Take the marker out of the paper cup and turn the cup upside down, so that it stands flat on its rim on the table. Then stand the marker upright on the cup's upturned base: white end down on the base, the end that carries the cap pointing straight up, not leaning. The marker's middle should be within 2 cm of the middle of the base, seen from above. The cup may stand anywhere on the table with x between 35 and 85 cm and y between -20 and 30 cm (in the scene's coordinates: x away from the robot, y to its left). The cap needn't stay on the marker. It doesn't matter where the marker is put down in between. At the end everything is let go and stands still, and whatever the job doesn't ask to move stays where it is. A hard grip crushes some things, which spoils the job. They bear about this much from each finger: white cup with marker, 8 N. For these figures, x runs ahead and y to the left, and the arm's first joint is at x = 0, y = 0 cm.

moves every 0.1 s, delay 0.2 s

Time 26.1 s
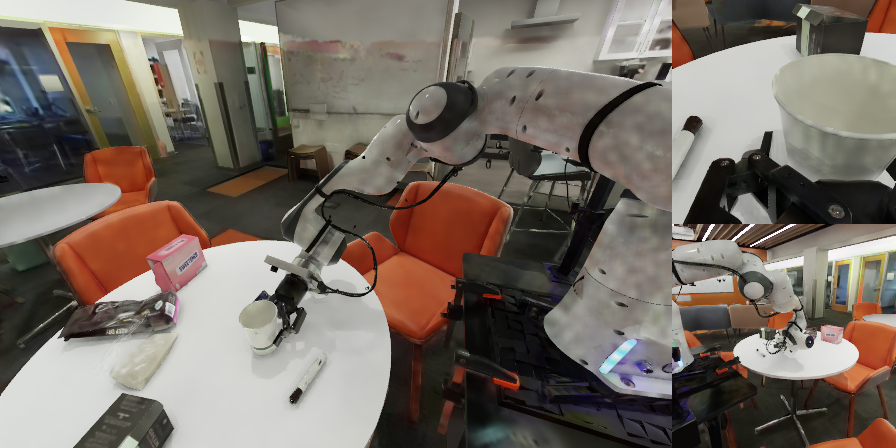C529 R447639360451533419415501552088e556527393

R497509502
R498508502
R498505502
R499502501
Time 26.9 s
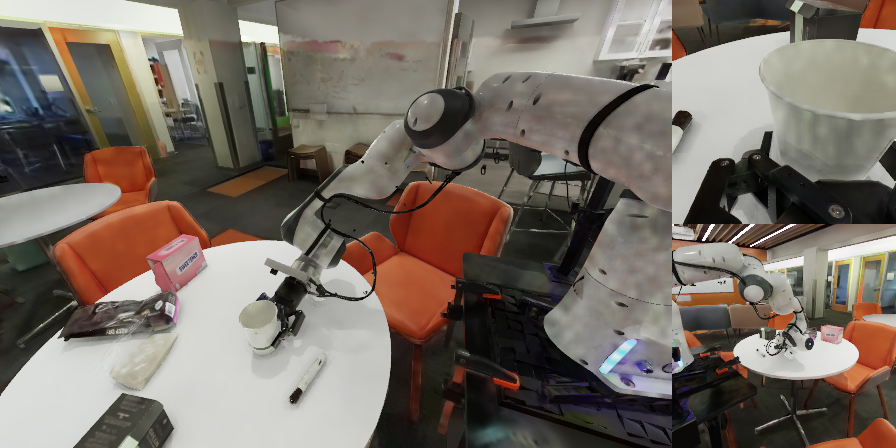C529 R446642360450534420416500554088e555529392

hold
R501499498
R501499496
R501499496
R501499497
R502499497
R502498498
R502498499
R502498499
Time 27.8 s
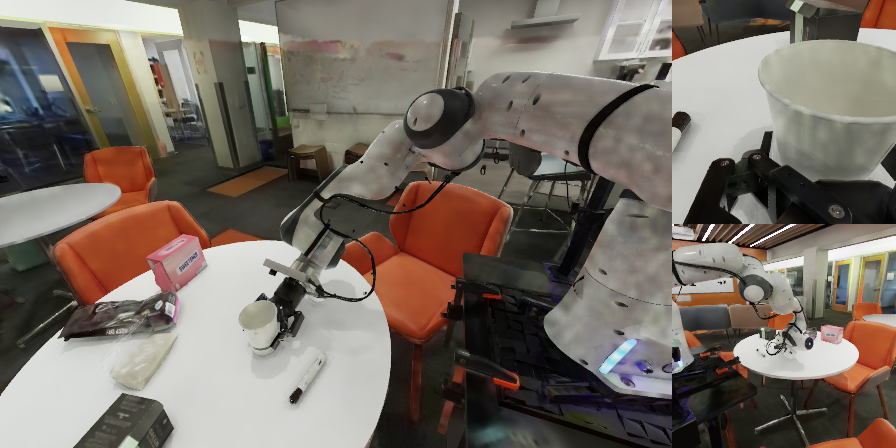C529 R446642360450534420416500554088e555529392

R502498499
R502498499
R502498499
R502498500
R501497500
R501497501
R501497501
R501498501
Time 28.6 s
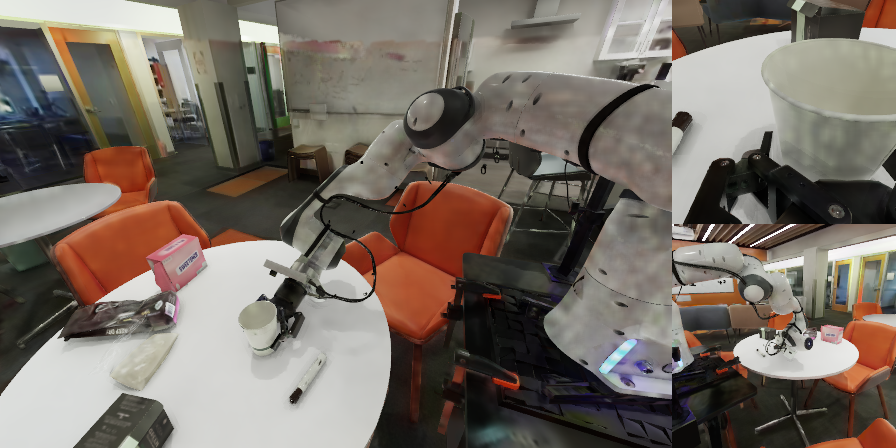C529 R446642359450534420415500553088e555529392

hold
hold
hold
hold
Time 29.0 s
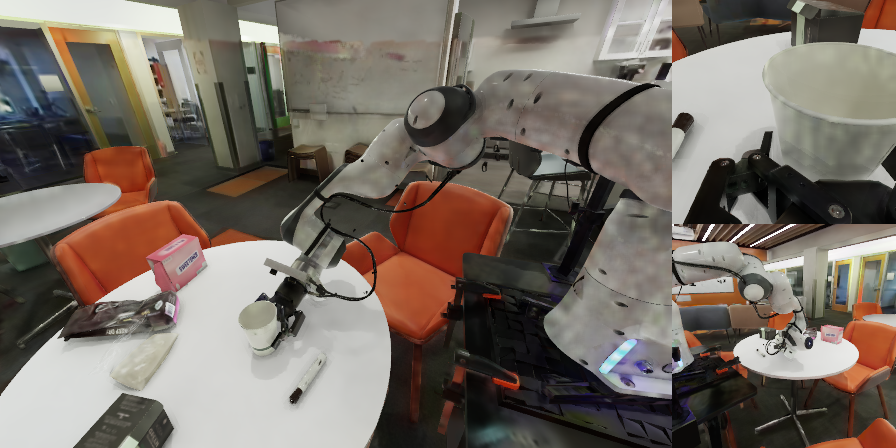C529 R446641360450534420416500553088e555529392

hold
hold
R499501498
R499501497
R499501497
R499501498
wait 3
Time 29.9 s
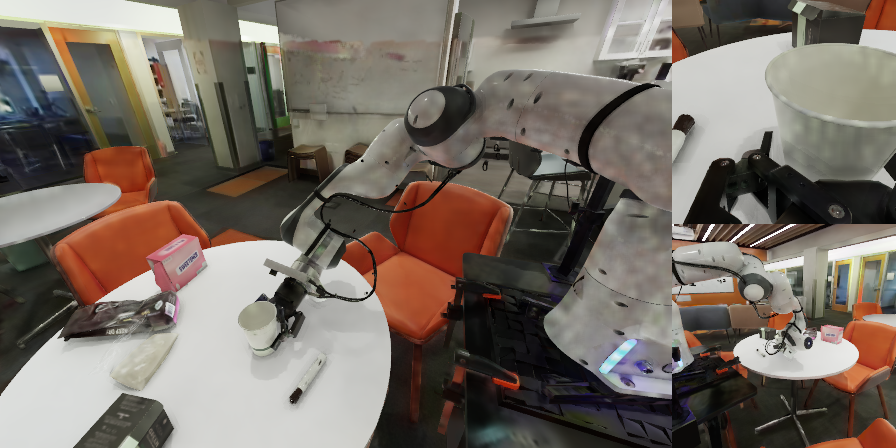C529 R446641359450534420415500553088e555528392

R499501500501500500488
R499501500501500500488
R499501499500500500491
hold
hold
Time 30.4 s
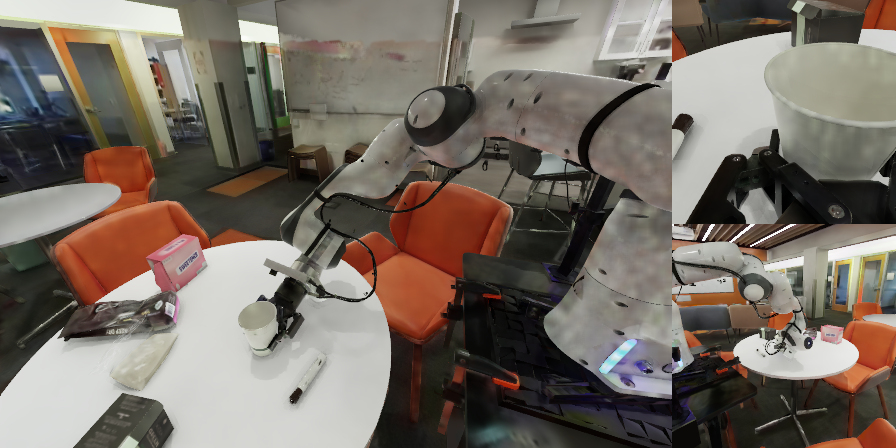C529 R446641359450534421416500554075e555528392

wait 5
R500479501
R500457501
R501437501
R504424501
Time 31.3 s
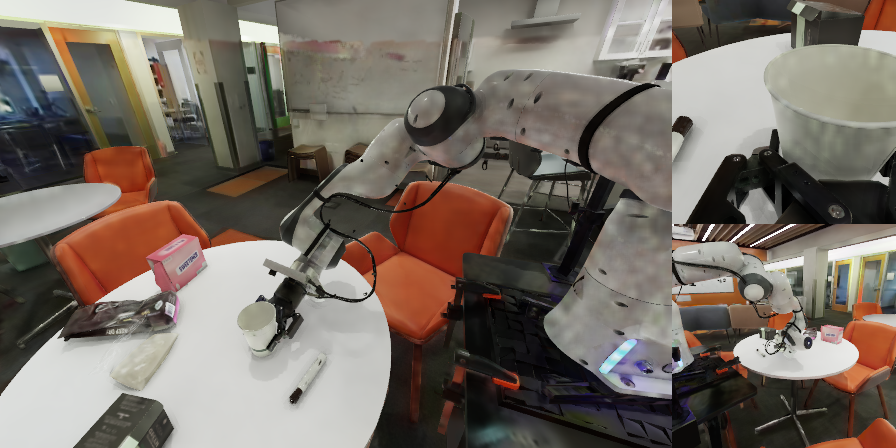C529 R445639358449533421416500554075e555525392

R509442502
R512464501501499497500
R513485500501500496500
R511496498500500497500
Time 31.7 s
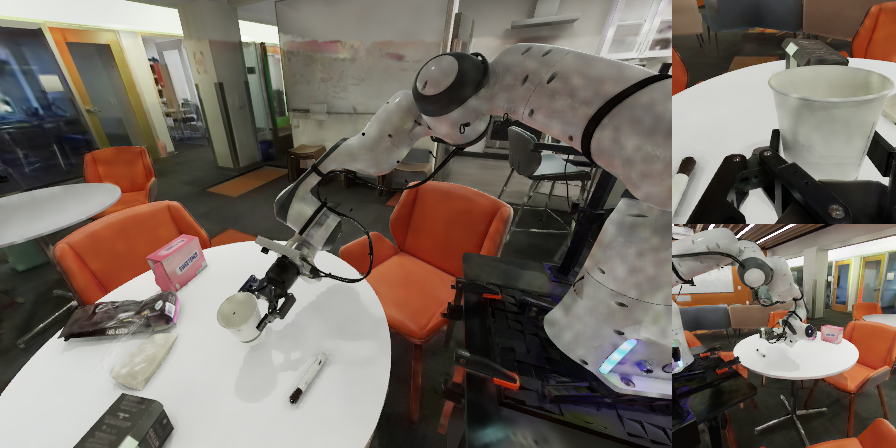C529 R443621359449533420415498553075e557515393

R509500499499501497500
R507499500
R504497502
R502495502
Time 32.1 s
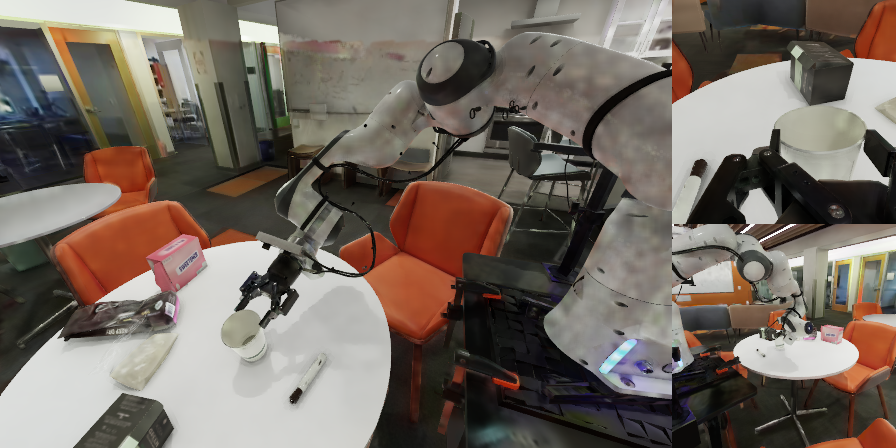C529 R446621358450534420415499553076e558511394

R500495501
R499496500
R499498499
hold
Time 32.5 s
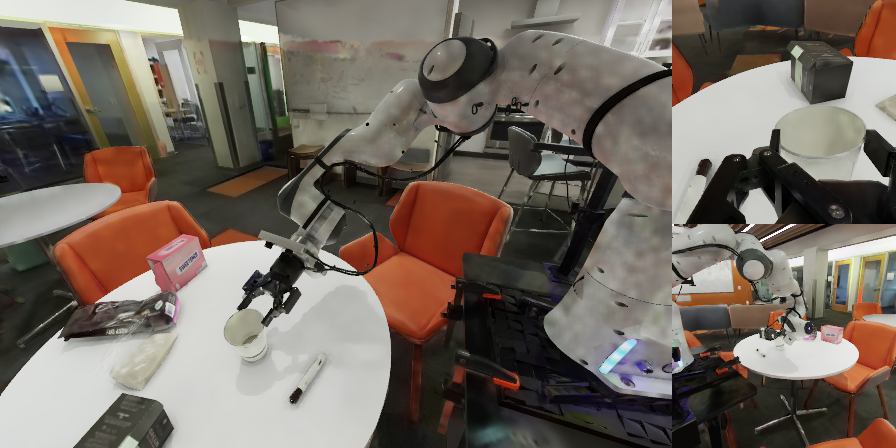C529 R446620359449534421416501554076e559510394

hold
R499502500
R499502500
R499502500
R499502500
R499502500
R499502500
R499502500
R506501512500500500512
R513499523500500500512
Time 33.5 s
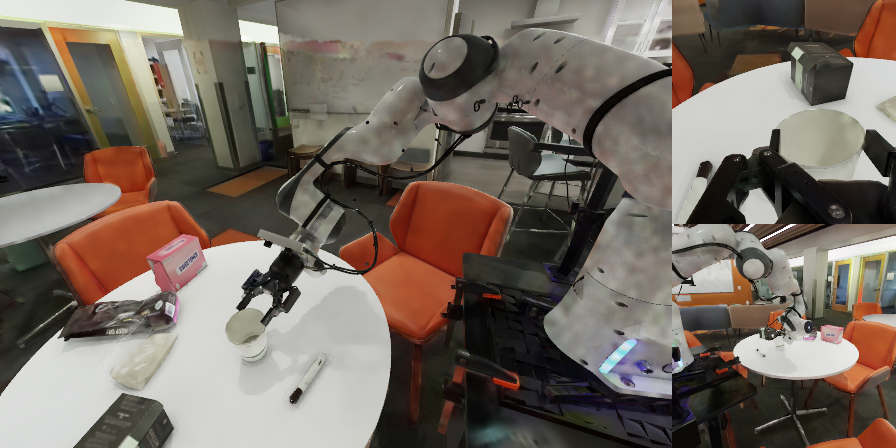C529 R446619359450534421416501554076e559510394

R519506533500500500509
R521509538
R518508530
R511513519500497502500
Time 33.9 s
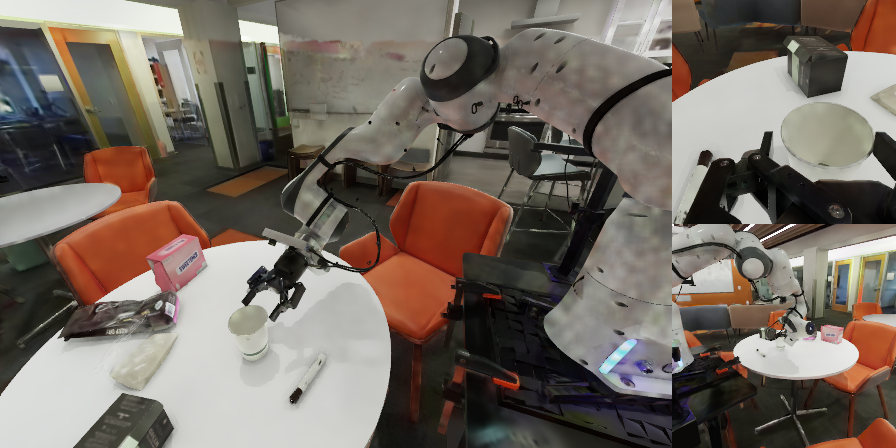C529 R450622366448535422417501556088e561510396

R505517509500496502500
R501521502499496503500
R499522500499496503500
R498521501499496503500
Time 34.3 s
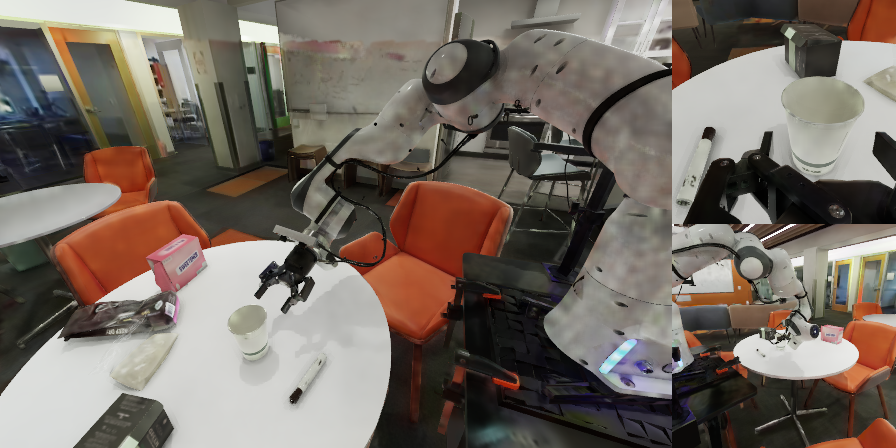C529 R453625371448536423417502556088e563512397

R498518502499496503500
R498516502499496503500
R499514502499497503500
R499514502500497503500
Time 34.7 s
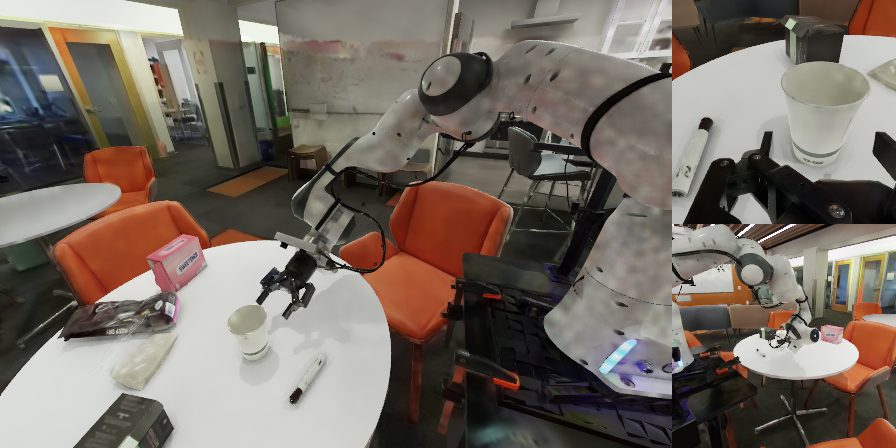C529 R453630371448536422417502556088e562516397

R500513502500497503500
R500511502500496503500
R500508501500496502500
R500506500500496502500
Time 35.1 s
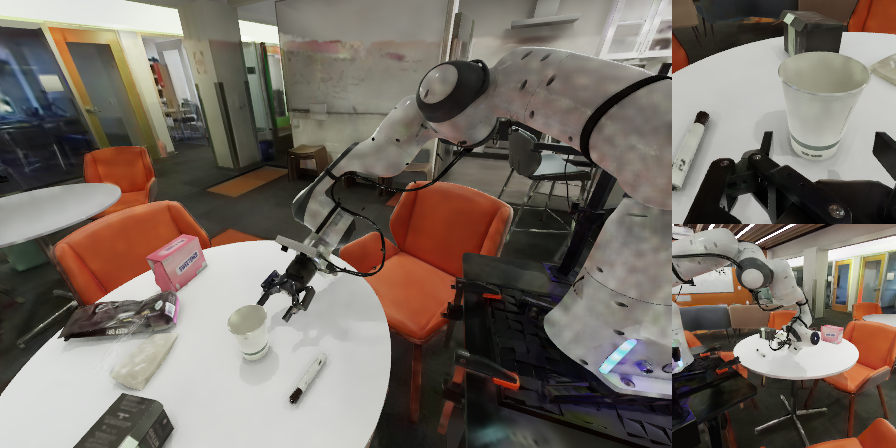C529 R452632372448536423417501556088e561519397

R500504500499496502500
R500504499499496502500
R501504500499497502500
R500504500
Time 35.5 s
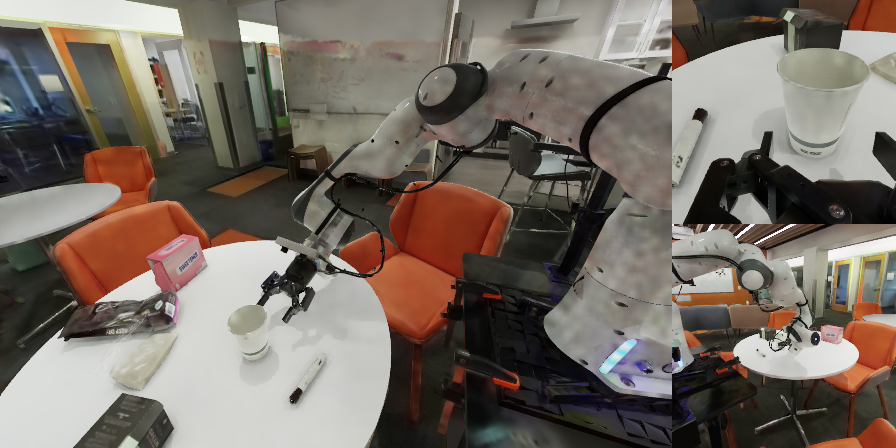C529 R452633372449536422417501555088e561520397

R500503500
hold
hold
hold
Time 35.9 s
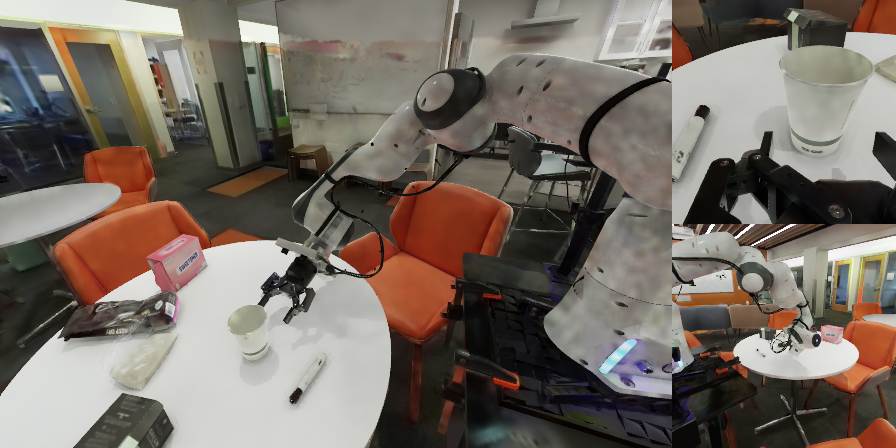C529 R452634372450534421416501554088e561522397

hold
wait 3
R492505489
R483510479
R483510480
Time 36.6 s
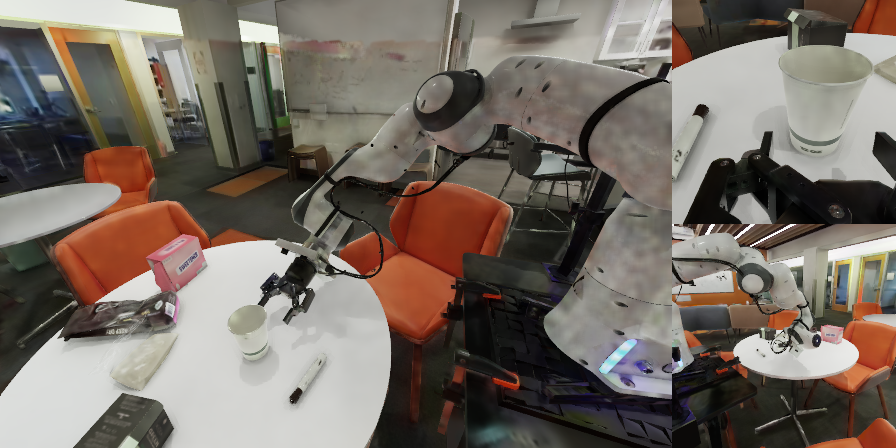C529 R452634372450534421416500554088e560523396

R479513477
R478514480
R479513484500503500500
R480511486500504500500
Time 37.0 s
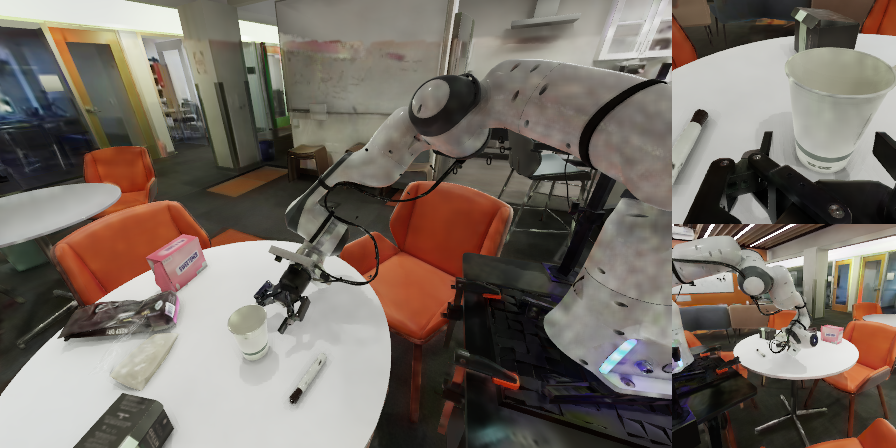C529 R449636364453534419414500551088e557525394

R482510490500504500500
R483508492500505500500
R485506494499505500500
R486505495499505500500
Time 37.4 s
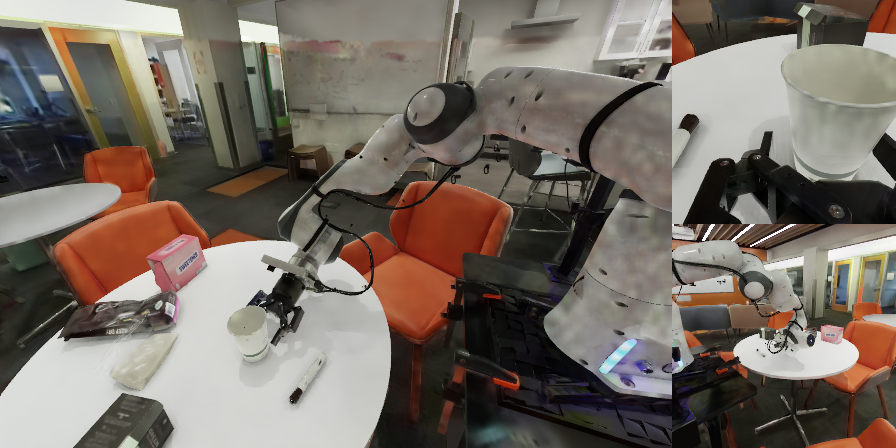C529 R446639359453535419413499550088e554527391

R486505496499505500500
R486506496499505499500e493505493
R486506495500505499500e492505492
R487505497500505499500
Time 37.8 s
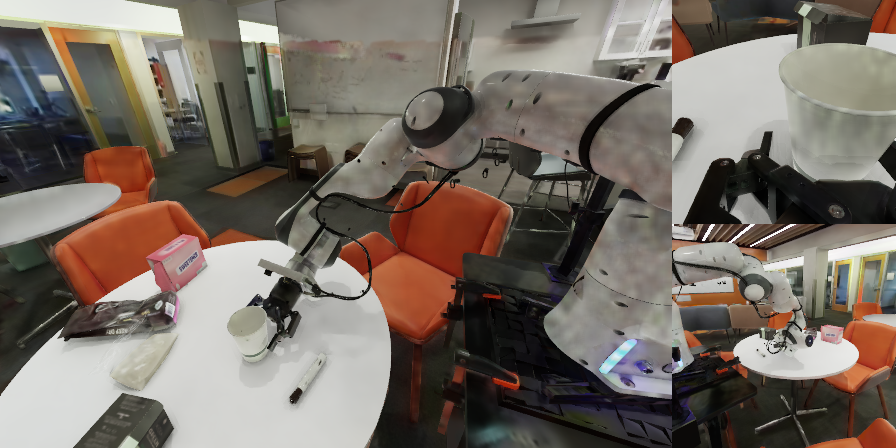C529 R444640357453534419413499550088e553529390

R490505499500504500500
R492504502500504500500
R494505504500504500500
R494504505500504499500
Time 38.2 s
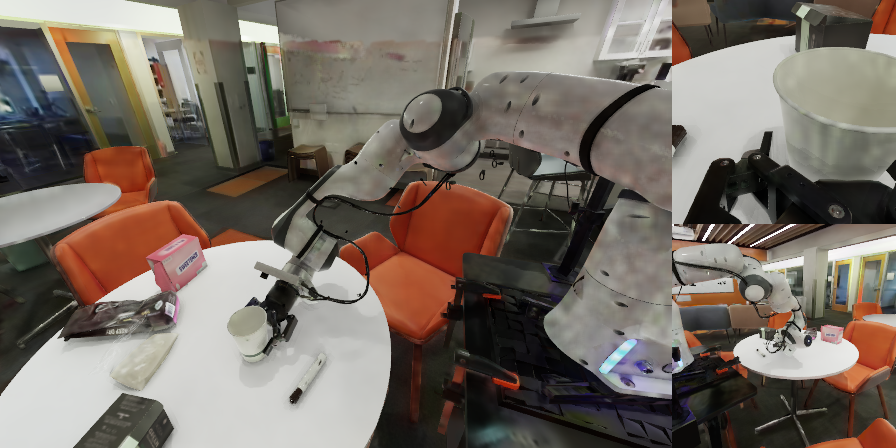C529 R442640355453534419413500550088e552529389

R494504504500504499500
R495503503500504500500
R496503501
R498502500
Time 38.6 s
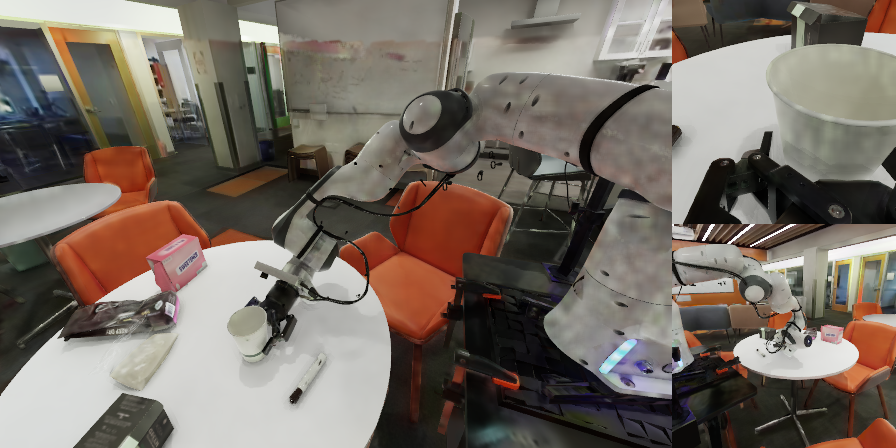C529 R441641356451534420415500553088e552530389

hold
hold
hold
hold
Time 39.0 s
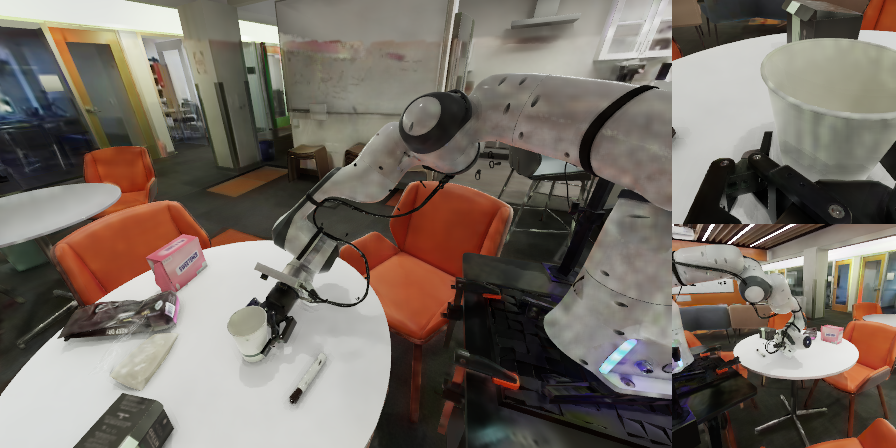C529 R440641356449534421416499554088e551530389

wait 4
R500499498
R501499496
R501499496
R502500496
R503500497
R503501497
R503500497
R503500498
R502499499
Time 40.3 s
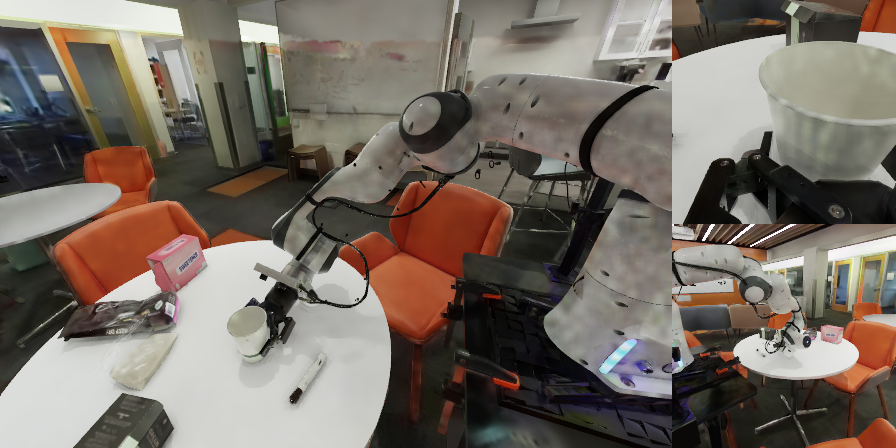C529 R440642355449534421416500554088e551530389

hold
R501498501
R501498501
R501498501
R501498501
R501498501
R501498501
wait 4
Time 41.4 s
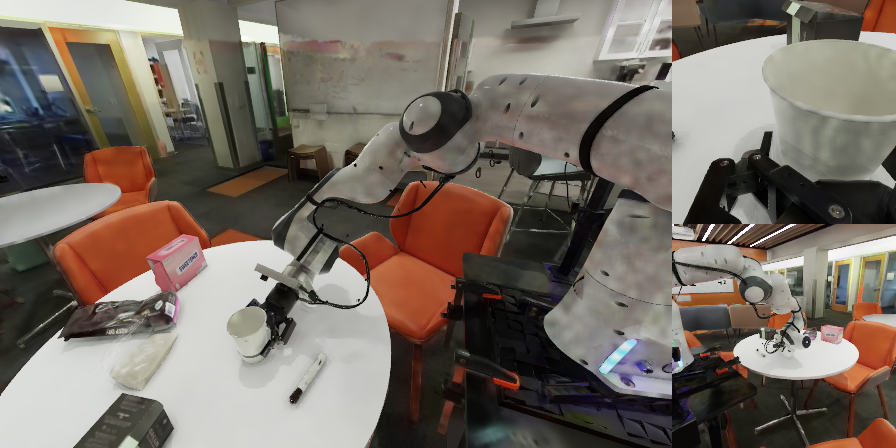C529 R441642355449534421416500554088e552530389

R501499500501499499488
R500500500501499499488
R501500500501499499491
hold
R501502499
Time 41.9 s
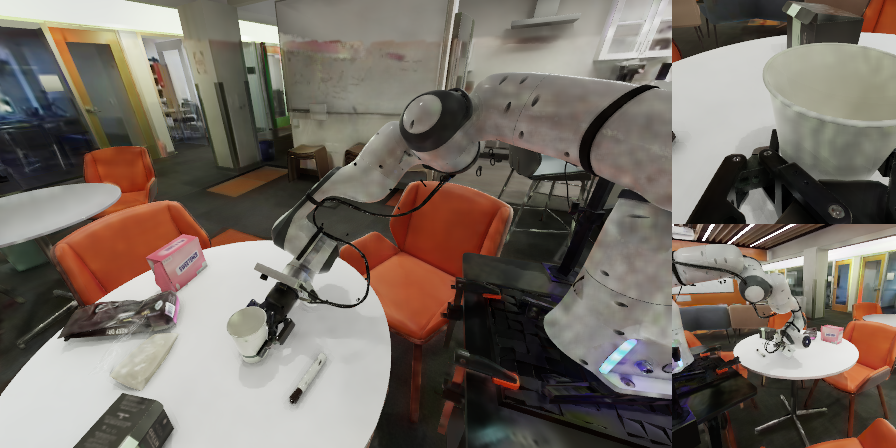C529 R441641355449534421416499554075e552530389

R501503500
R501503500
R501503500
R500502500
hold
R499479500
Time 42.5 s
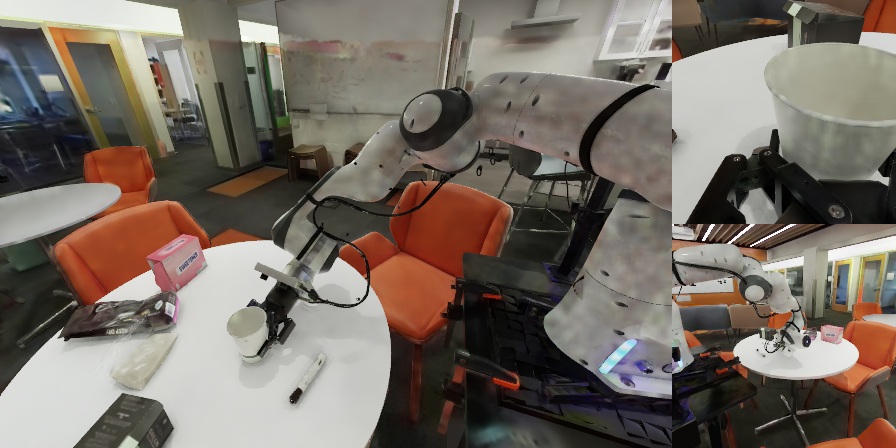C529 R441641355450534421416500554075e552529389

R499456500
R500437500
R501425500
R504442500
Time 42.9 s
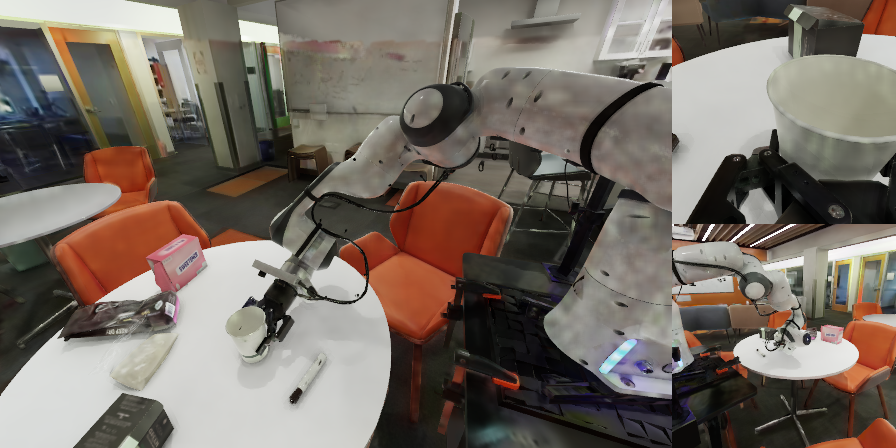C529 R440634355451535420415499552075e552524389

R507464499
R508484498498502500500
R506495497497503500500
R502498498497502501500
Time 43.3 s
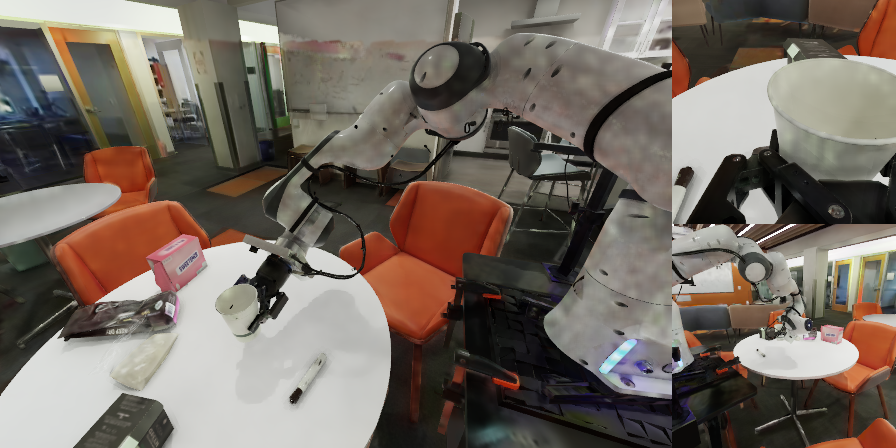C529 R440620355452537421414499552075e554512390

R498498500498501502500
R495497502499501503500
R494497502
R495499501
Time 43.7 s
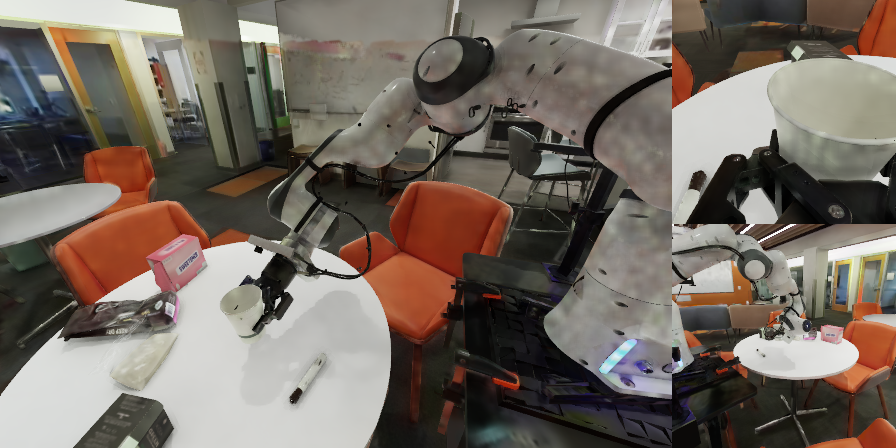C529 R442620355451535421415501553075e555510391

R496501500
R497502500
R497502501
R497503501
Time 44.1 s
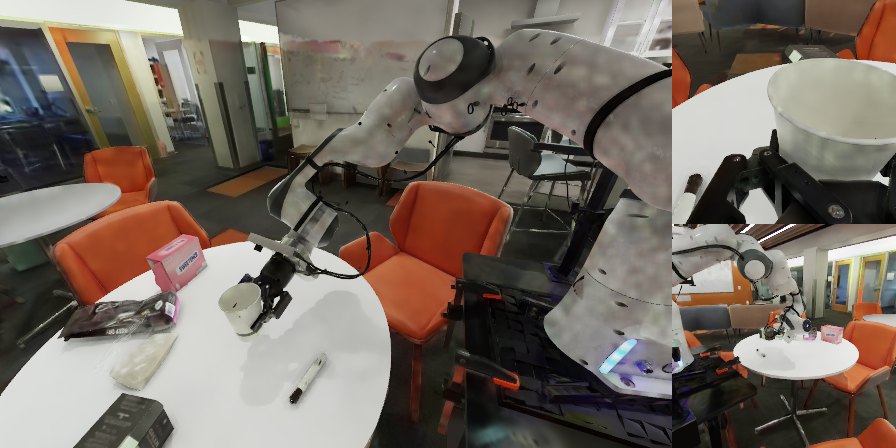C529 R442619355450535421415500553075e555511391

R497502502
R497501502
R497501501
hold
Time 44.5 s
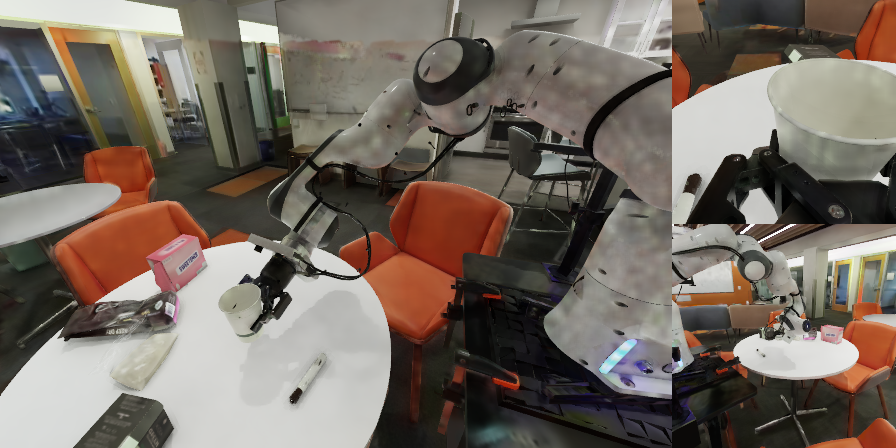C529 R441620355450534421416500554075e555511391

hold
hold
hold
hold
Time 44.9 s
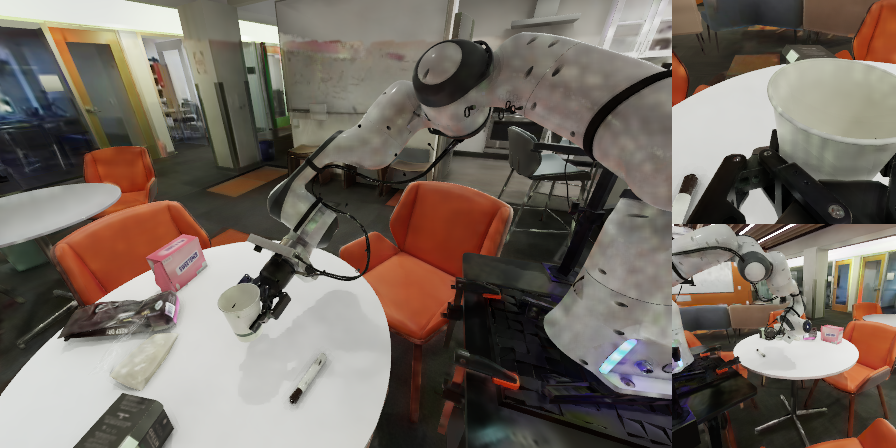C529 R441620355449534421416500554075e555513391

R501515499
R500529500
R501533500
R501538501
R500536501
R500533502
R500526502
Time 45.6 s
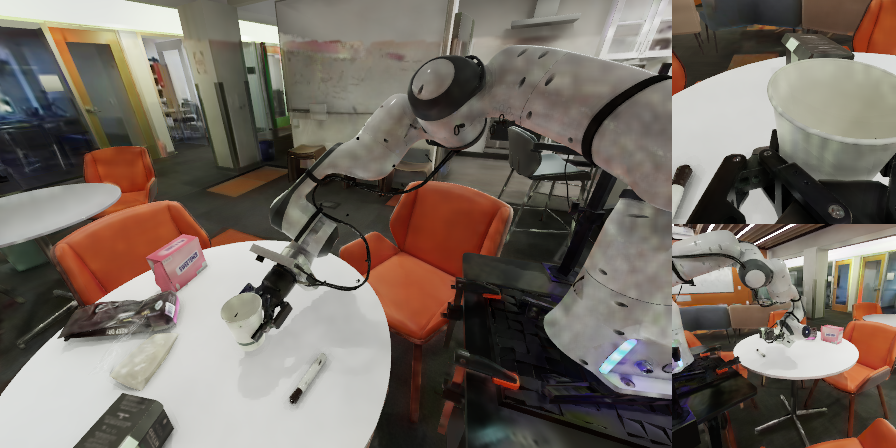C529 R441630355448533421417500555075e553520391

R500521502502497500500
R501517501502497500500
R502514501501497500500
R503511500501497500500
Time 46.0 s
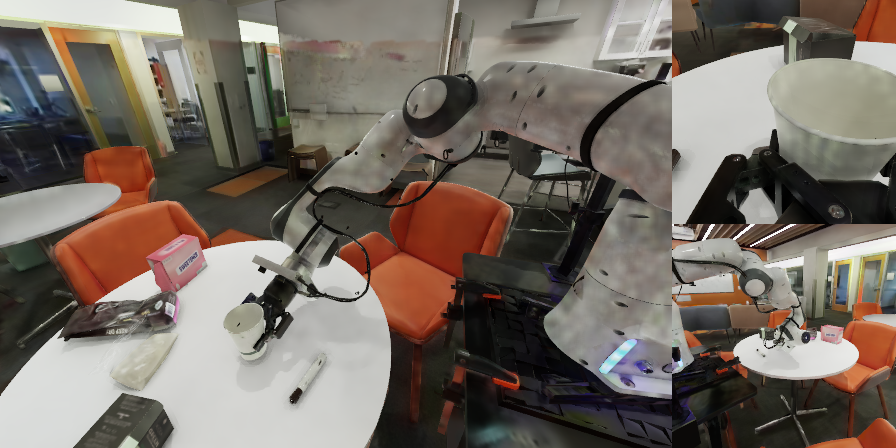C529 R440636355448534422417500556075e552525390

R503511500501497500500
R503511499501497500500
R503511499501497499500
R503511498501497499500
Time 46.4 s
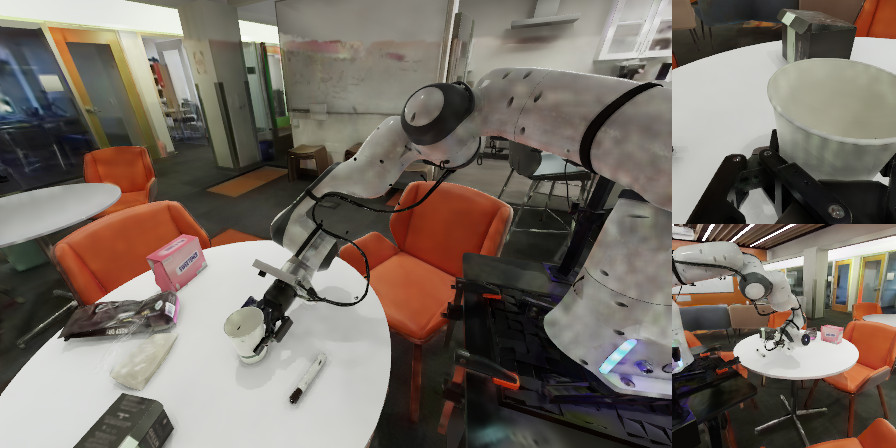C529 R439638355447534422417500556076e552528389

R503509499501497499500
R504506499501497499500
R504504500501497500500
R505503500501497500500
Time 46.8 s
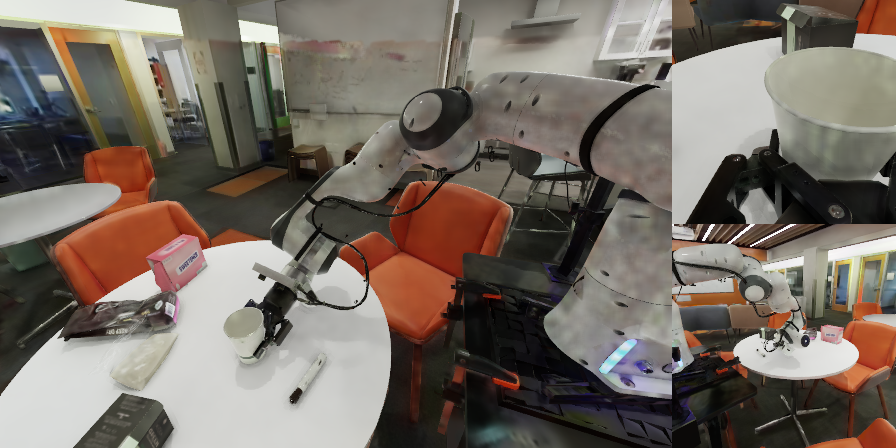C529 R439641354447534422417500556076e551529389

R505503501501497499500
R505503500501497499500e496499496
R504502500500497499500
R503500499
